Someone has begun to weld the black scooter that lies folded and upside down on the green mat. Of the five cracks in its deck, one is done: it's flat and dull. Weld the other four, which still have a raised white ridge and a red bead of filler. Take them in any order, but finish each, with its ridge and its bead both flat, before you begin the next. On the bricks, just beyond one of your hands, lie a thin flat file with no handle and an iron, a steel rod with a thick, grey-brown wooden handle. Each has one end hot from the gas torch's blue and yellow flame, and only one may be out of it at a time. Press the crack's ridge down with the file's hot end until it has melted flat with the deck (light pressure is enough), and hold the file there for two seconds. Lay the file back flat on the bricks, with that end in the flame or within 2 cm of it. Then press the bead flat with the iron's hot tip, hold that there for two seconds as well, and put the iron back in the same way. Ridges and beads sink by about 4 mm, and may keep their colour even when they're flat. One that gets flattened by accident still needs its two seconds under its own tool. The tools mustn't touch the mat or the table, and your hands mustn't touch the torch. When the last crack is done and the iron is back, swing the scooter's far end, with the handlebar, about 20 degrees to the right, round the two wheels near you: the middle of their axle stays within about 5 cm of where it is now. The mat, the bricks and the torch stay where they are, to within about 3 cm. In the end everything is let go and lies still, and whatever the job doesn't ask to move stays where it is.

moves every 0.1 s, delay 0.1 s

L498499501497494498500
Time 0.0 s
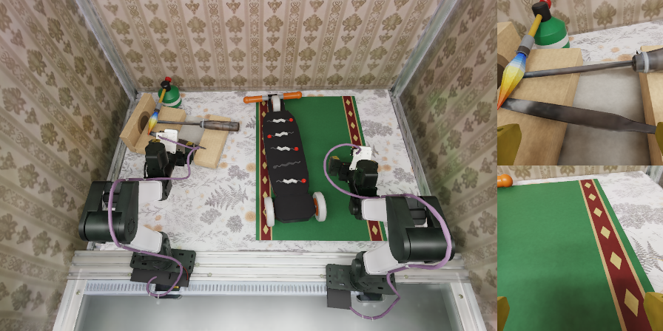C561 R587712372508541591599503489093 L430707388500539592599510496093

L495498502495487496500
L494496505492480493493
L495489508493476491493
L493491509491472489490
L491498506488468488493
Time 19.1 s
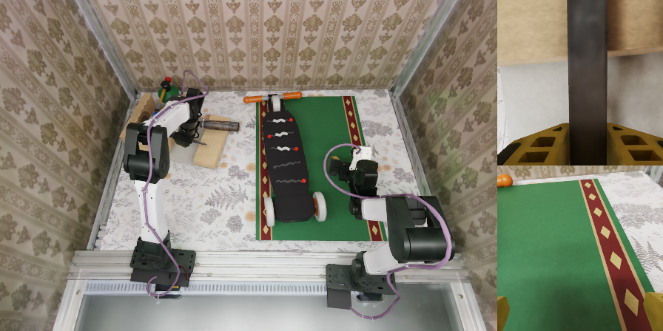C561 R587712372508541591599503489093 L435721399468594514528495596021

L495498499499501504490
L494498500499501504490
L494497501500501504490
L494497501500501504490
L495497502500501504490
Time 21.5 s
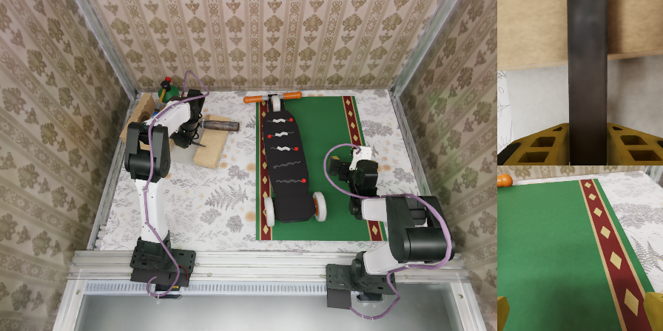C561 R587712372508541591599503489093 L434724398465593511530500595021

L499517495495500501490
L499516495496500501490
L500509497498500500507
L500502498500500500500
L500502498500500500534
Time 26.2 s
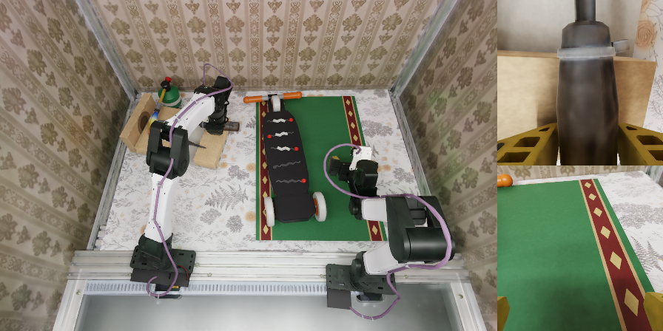C561 R587712372508541591599503489093 L467718414490595529511472596037

L501500499499500499464
L501500499499500499464
L506485499503501498490
L511470498506502497490
L519463492506505496490
L529457486506508496490
L543450475506514495490
L552443466506518494490
L552440457505522495490
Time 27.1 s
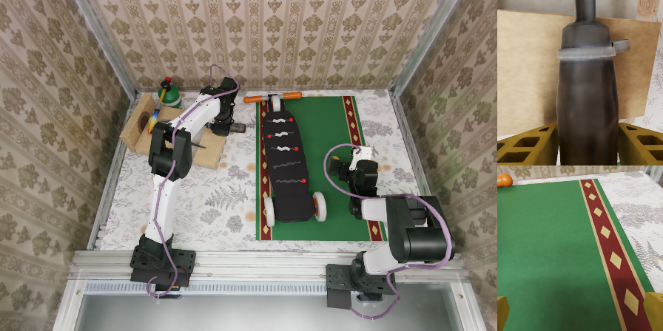C561 R587712372508541591599503489093 L479715408497596529519472594037

L548441452504524496490
L543445446503527498490
L539450441502529499490
L536453437502531498490
L534453435502532498490
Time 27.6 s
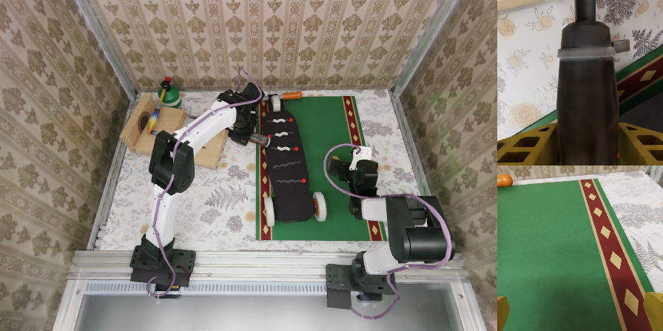C561 R587712372508541591599503489093 L498705390509596526544473586037

L531454433502533497490
L529454433503533496490
L524456430502534495490
L521458427502534495490
L516461424501535495490
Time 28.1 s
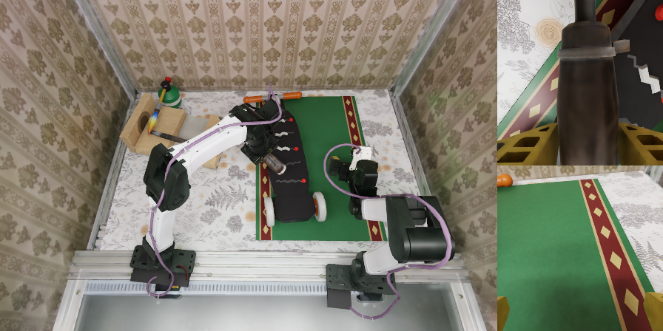C561 R587712372508541591599503489093 L512696363519597515574476563037

L513463422501536495490
L507465421500537494490
L503466421500537494490
L496468421499537493490
L493468422499537493490
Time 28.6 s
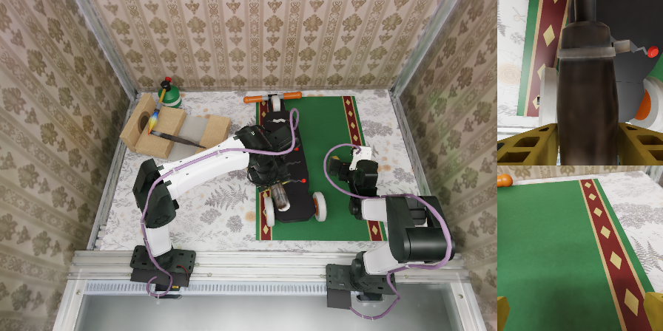C561 R587712372508541591599503489093 L518690333525597500593476527037

L488471425498536493490
L486474428498535493490
L483479436497532493490
L481484443497529494490
L483487455497524495490
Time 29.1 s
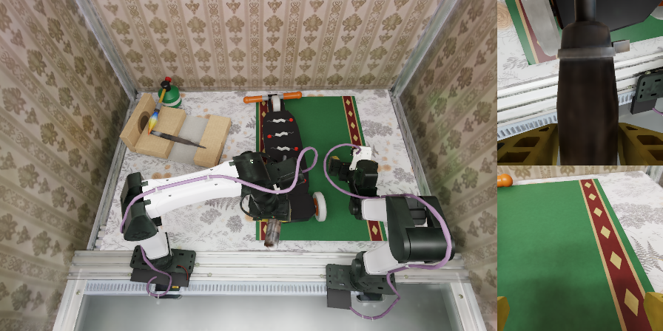C561 R587712372508541591599503489093 L515686305523596485596475488037

L485489464497520496490
L495491476498515495490
L503493483498510494490
L504492489499507494490
L503492493499505494490
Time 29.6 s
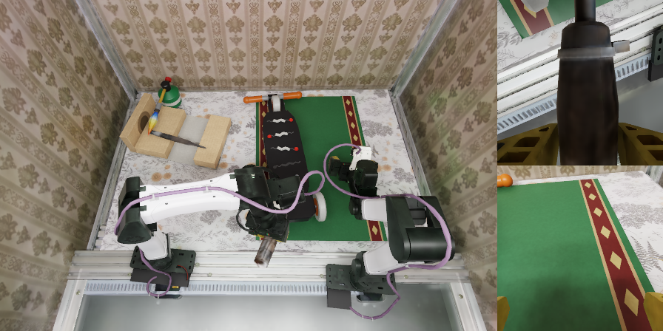C561 R587712372508541591599503489093 L512687295518596478593476472037

L503492495499505494490
L503492496499504494490
L503492496499504494490
L503492496499504494490
L503492496500503494490
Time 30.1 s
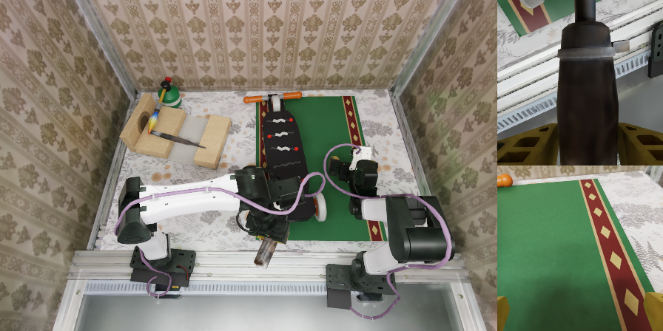C561 R587712372508541591599503489093 L512687294518596477592475470037

L502493497500502495490
L501493498500501496490
L500493499500501496490
L500493499500500497490
L500495500
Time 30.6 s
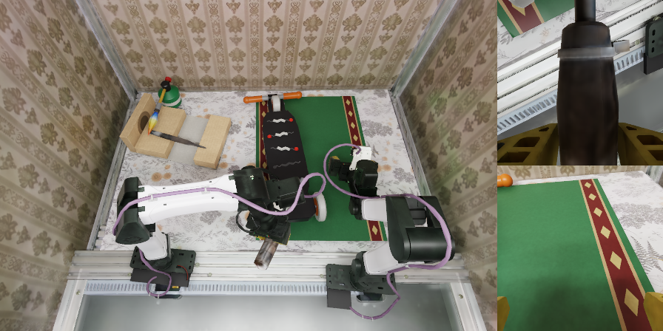C561 R587712372508541591599503489093 L513686294521595476591472468037

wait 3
L502506500500500502490
L503512500499500504490
L504516500499500505490
L505519500499500506490
L505522500499500507490
L505523501498500508490
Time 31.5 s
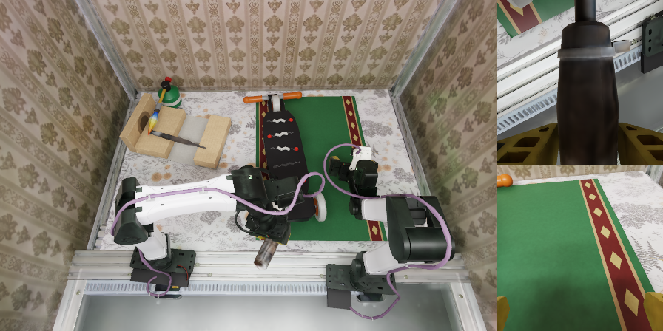C561 R587712372508541591599503489093 L513686294521595476590472468037

L504518501499500507490
L503513501499500505490
L503509501499500504490
L502508501500500503490
L502508501500500503490
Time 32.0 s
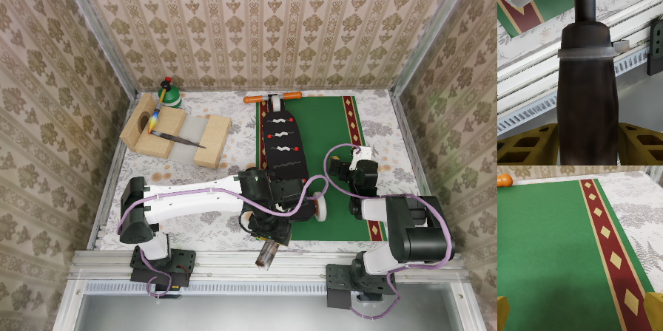C561 R587712372508541591599503489093 L514689294519595475591474468037

L502508501500500503490
L503508501499500503490
L502508501499500503490
L502507501
L501504500
L500503500
hold
